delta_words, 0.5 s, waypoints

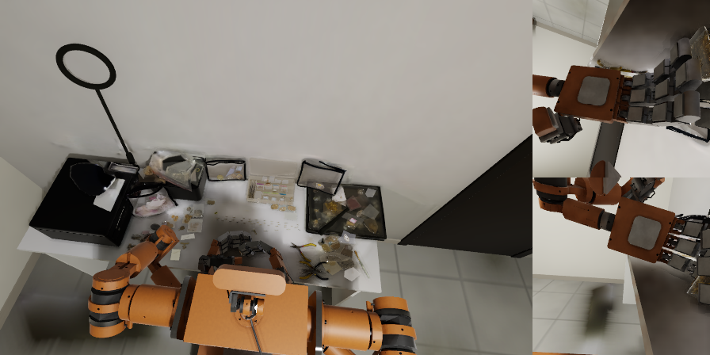R -48 1243 294, -88 12 -45, 15 -83 -53, 112, tips -128 -32 146, -221 -158 111, -197 -190 111, -168 -214 98. L -80 1219 356, 93 -21 -30, 33 84 44, 114, tips -132 42 141, -206 170 112, -182 201 110, -156 227 94. Camera 1356, 2 85 53, 100 -2 0

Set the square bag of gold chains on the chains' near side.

R close 1t500500500i500500501m500500500r499499500 L left 6 down 6 away 9 tipaway 2 tipleft 1 close 1t500500500i500500500m499501499r500500501
